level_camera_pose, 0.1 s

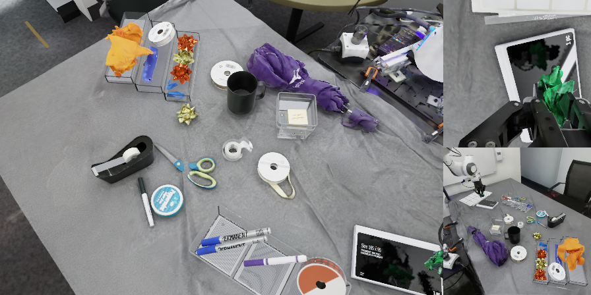R 444 676 90, -1 100 1, -49 0 -87, 24. Camera 777, 0 89 46, 100 0 0
R611669272499600501451500413024

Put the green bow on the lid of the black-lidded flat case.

R611675271499600500451500413000
